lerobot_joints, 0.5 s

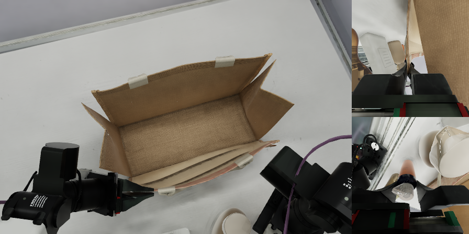R joints 31 69 58 -81 -14 -98, 144 -208 138, -18 19 -97, 77 64 -2, 54. L joints -22 94 57 -31 43 -97, 262 47 132, 0 -74 -68, 92 -27 30, 3. Camera 163 4 818, 33 -8 -94, -25 -97 -1
{"right_j1.pos": 31.2, "right_j2.pos": 69.4, "right_j3.pos": 57.6, "right_j4.pos": -81.1, "right_j5.pos": -14.4, "right_j6.pos": -98.4, "right_grip.pos": 61, "left_j1.pos": -21.7, "left_j2.pos": 93.5, "left_j3.pos": 56.5, "left_j4.pos": -30.9, "left_j5.pos": 42.8, "left_j6.pos": -96.8, "left_grip.pos": 4}

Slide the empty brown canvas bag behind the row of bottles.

{"right_j1.pos": 31.2, "right_j2.pos": 69.0, "right_j3.pos": 54.8, "right_j4.pos": -78.4, "right_j5.pos": -14.2, "right_j6.pos": -98.4, "right_grip.pos": 94, "left_j1.pos": -21.4, "left_j2.pos": 95.9, "left_j3.pos": 56.5, "left_j4.pos": -31.1, "left_j5.pos": 38.1, "left_j6.pos": -96.9, "left_grip.pos": 1}
